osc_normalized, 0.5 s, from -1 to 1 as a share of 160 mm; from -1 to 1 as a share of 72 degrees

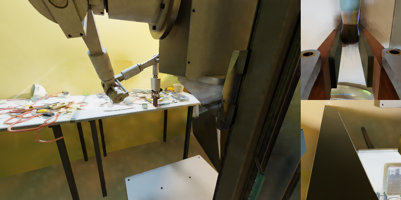R 192 -471 360, 0 1 -100, 3 100 1, 78. L 420 7 18, 1 -1 -100, -100 -1 -1, 16. Camera -324 312 302, 90 -32 -30, -34 -94 0

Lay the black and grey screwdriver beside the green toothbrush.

[0.000, 0.000, 0.000, 0.000, 0.000, 0.000, -1.00, 0.010, -0.008, 0.015, 0.000, 0.000, 0.000, 1.00]
